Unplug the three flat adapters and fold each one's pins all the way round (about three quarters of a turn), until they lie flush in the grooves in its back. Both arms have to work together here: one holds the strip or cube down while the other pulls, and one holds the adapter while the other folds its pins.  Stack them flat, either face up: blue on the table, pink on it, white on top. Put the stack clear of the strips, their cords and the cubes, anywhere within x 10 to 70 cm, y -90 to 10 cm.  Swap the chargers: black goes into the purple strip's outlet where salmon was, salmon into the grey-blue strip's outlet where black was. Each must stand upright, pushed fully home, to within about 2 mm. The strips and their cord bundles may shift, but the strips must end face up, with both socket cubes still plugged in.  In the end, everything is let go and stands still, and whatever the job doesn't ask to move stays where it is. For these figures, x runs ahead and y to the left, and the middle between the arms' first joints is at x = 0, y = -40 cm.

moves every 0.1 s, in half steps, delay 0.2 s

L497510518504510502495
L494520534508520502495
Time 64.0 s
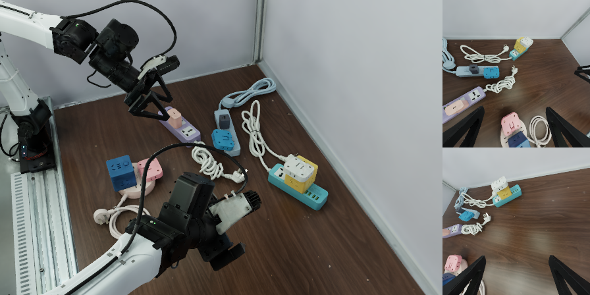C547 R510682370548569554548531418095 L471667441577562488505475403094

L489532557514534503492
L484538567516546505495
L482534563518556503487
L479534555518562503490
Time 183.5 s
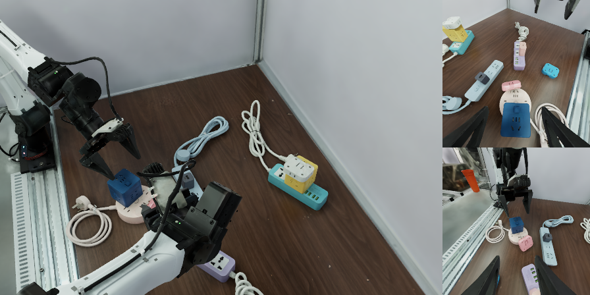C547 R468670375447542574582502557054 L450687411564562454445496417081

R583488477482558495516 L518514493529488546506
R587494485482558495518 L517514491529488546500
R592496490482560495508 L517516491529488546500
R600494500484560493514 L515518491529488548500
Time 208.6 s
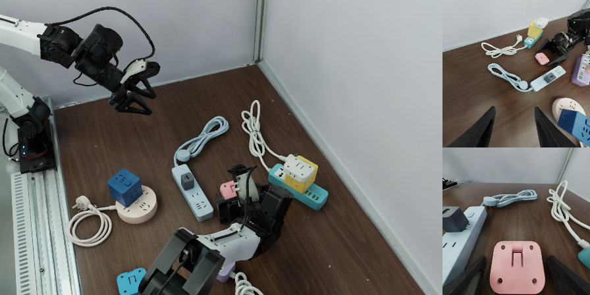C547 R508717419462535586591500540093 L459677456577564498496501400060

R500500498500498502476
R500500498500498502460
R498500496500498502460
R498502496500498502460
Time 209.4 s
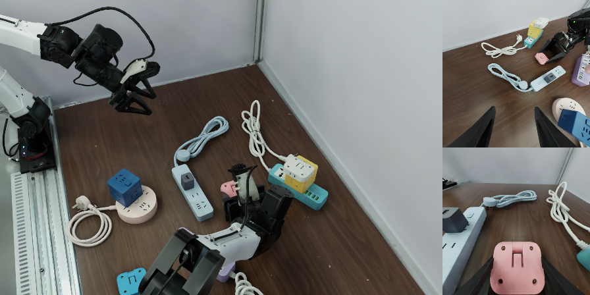C547 R508717419462535586591500540065 L459677456577564498496501400060

hold
hold
R500486498
R500470498
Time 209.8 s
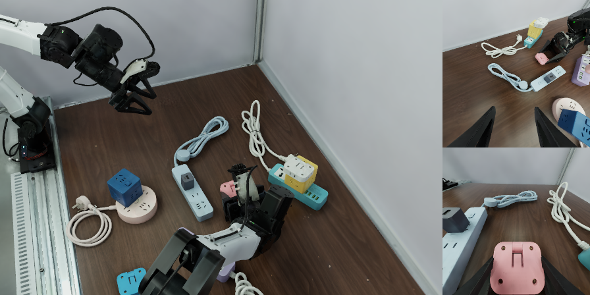C547 R508717419461534586591500541065 L459677456577564498496501400060

R500450498
R500432500
R500418500
R500406500
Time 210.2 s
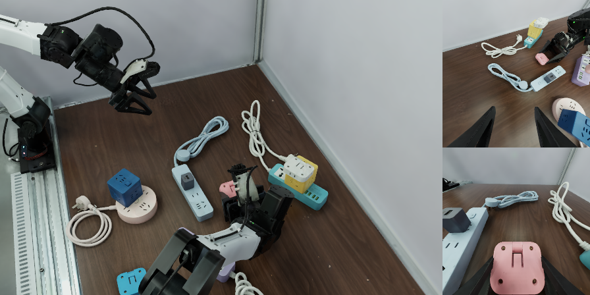C547 R508717419461534585591501542065 L459677456577564498496501400060

R502408502
R504408506506502494490
R506414508507502492490
R506420508509502491490
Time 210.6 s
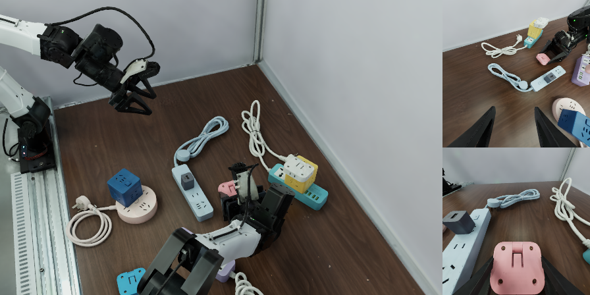C547 R507715418459537584591506542065 L459677456577564498496501400060

R508422507509502491490
R508422507509502489490
R508426507509502491490
R506440508507502492490
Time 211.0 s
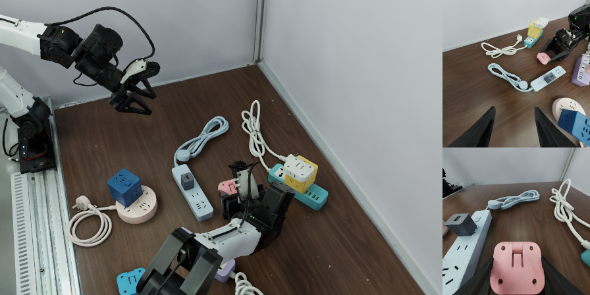C547 R507713418459537584591506542065 L459677456577564498496501400060

R506468506506502494490
hold
R502522498
R502526498
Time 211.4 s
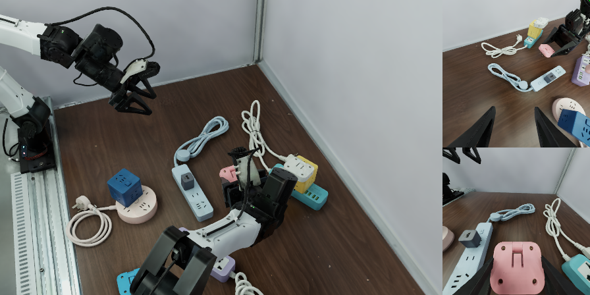C547 R508702419461533586591499542065 L459677456577564498496501400060

R502526498
R500526498
R500524498
R498524498
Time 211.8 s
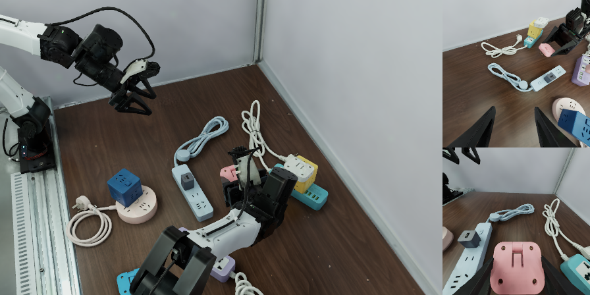C547 R508702419462534586591499541065 L459677456577564498496501400060

R498522498
R498522498
R498522498
R498522498
R498518498
R498512498
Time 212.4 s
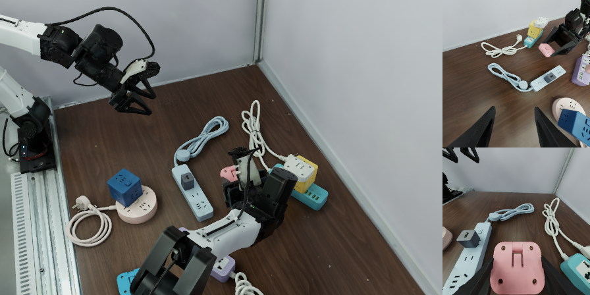C547 R508702419462534586591499541065 L459677456577564498496501400060

hold
R502496500
R502494500
R500494500
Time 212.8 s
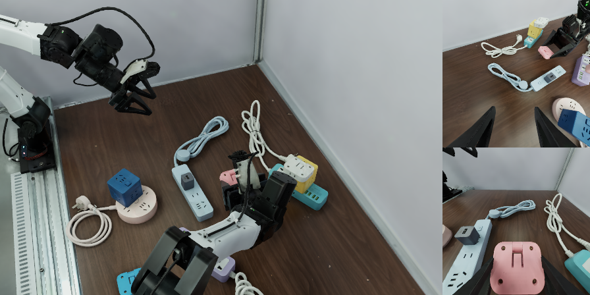C547 R508705419461535585591501541065 L459677456577564498496501400060

R500496500
R500496500
R500496500
hold
R498496500
R500496500
R496484496503506512490 L505498490509506491500
R489472491503512524490 L511496479519512485500
R485456487506518536490 L518492469529520476500
R485418489512524539490 L526480466534522468500
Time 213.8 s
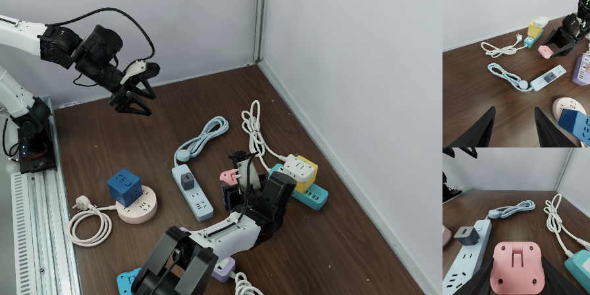C547 R508707418462535586592503540065 L458678455577564498495502400060

R494376496522526537490 L532468470538522462493
R496354500526528536490 L534460470539522458493
R494356502526530536490 L536456470539522458495
R490374501524530539490 L536454470539522456500
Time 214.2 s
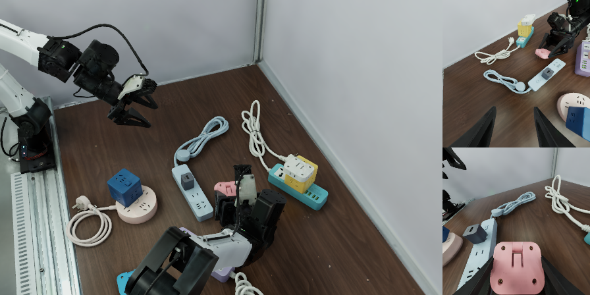C547 R505709414464529589592526528065 L460681449581558496482519403056

R486388499523530541490 L536456470537524458500
R484392499523530543490 L536462468537524458500
R486392497523530543490 L536464468540524460500
R488388497523530541490 L536464464539524458500
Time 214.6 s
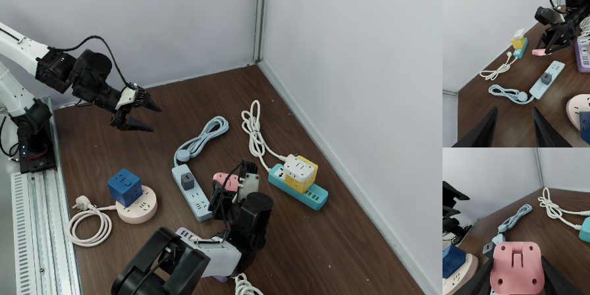C547 R505700412473518594588544517065 L463679443589546494474540412054

R490386495525530541490 L534460462539524458493
R490388495525532541490 L534458462537524458493
R488392493523532543490 L532456462537526458492
R489398491523532543490 L532456460536526458500
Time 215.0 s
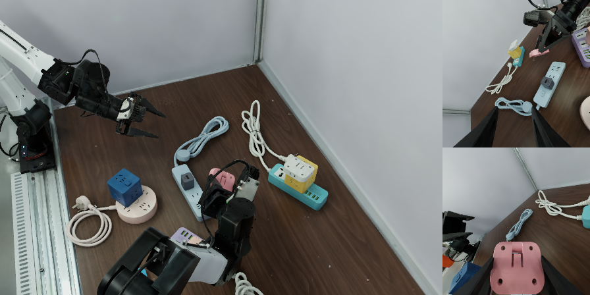C547 R503694410483510598577563507065 L466679437593535489469560426050

R491400489523534543490 L530458458536528458500
R493402486523534543490 L527458454536528458500
R493406486523534543490 L525458450536530458500
R493408484523534543490 L523456449535532456500
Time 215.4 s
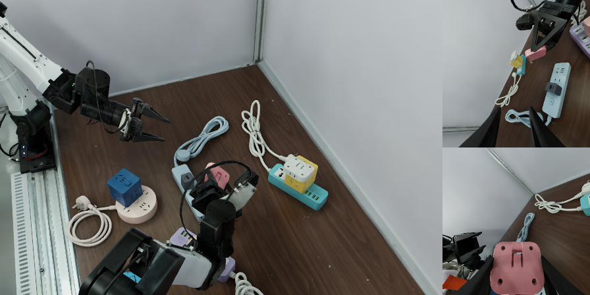C547 R501688408495505600562579499065 L470678432595525483470577443044

R493410484523534543490 L523456449536532458500
R493414480523536543490 L521458449536534458500
R495416480523536545490 L519458447536534458495
R495420478523536545490 L519456447536534458495
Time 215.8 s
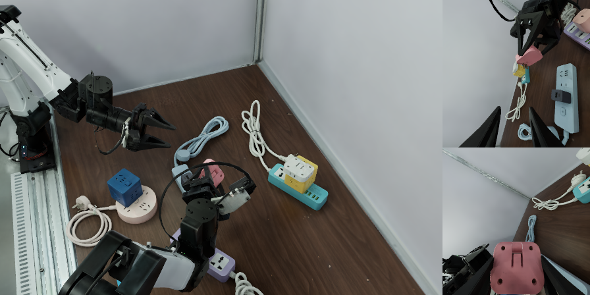C547 R499683405509502600542590494065 L473677426595516474475589463044

R497426478521536545490 L521452445535534456500
R497436476519536547490 L523448445535534456500
R499448478515532543490 L537442444528530458500
R501458480512528537490 L545438447520524463500
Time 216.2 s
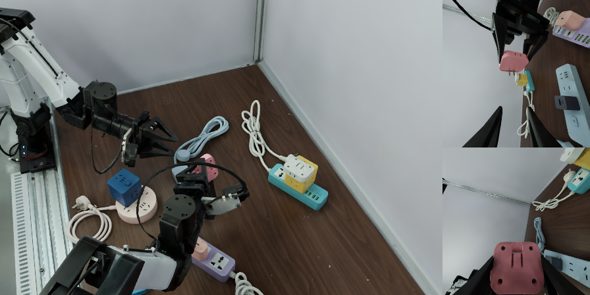C547 R497677402523499597522598496065 L474679419592511462482597484040

R503466482510524529490 L547440455512518469500
R503474484507520524490 L538446466507512476500
R503476488505514514490 L532452472503510480500
R502474492504510508490 L529458476499508484500
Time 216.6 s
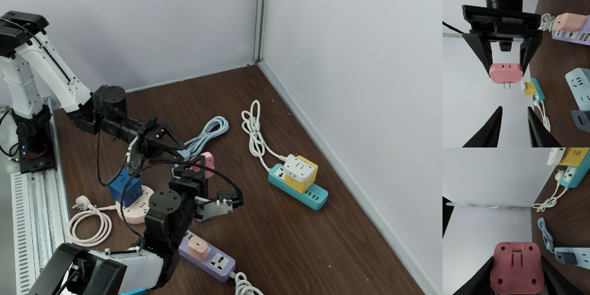C547 R497674400533500594504600498065 L480677412588507453491600498040

R502472492504508504490 L529460478495506486500
R500470494506506500490 L527462480495504488500
R498466494506504500490 L525460482493504488500
R496468496506504498490 L525460482493504488500
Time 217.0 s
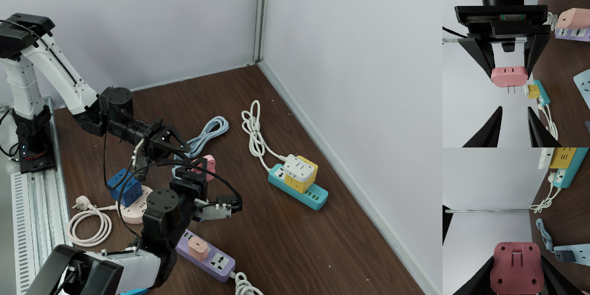C547 R497676399537503593499600497065 L483677410587506452494600501040

R498478498 L525462484493504490500
R500492500 L519464487493504490500
R502504502 L515464489493504490500
R502506502 L511466489495504490500
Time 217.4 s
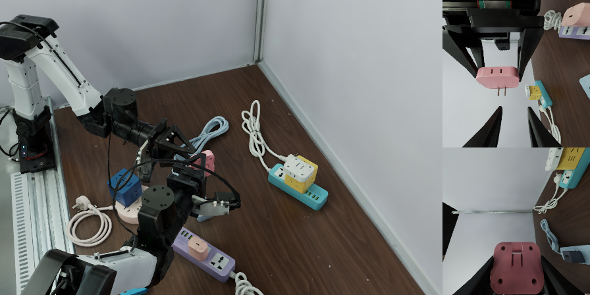C547 R497671398539500592500600501065 L486676409587505452495600501040

R500504502 L509468489496504492500
R500504502 L509466489495504490500
R500504502 L509466491493504490500
L507470492496504492500
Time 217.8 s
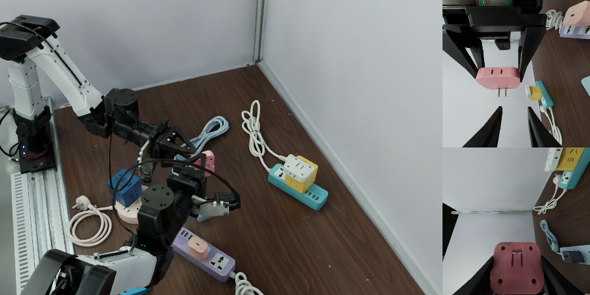C547 R497671398539500592499600500065 L486676409587505452495600501040

L504480496496502494500
L502490496
L500496500
hold
